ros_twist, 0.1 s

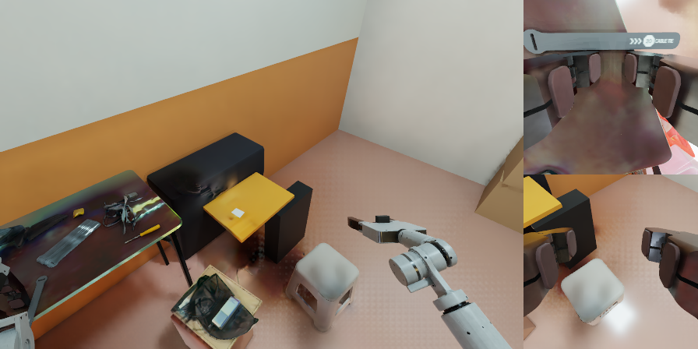R 734 -429 -26, 76 -1 -65, 0 -100 1, 101. L 356 699 10, 0 0 -100, -95 -31 0, 45. Base. Camera 57 1 779, 77 0 -64, 0 -100 0

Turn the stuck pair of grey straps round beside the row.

right_twist: {linear: {x: 0.000, y: 0.000, z: 0.000}, angular: {x: 0.00, y: 0.00, z: 0.00}}
right_gripper: {position: 0.101}
left_twist: {linear: {x: -0.009, y: -0.013, z: -0.002}, angular: {x: -0.02, y: 0.03, z: 0.04}}
left_gripper: {position: 0.047}
cmd_vel: {linear: {x: 0.000, y: 0.000}, angular: {z: 0.00}}
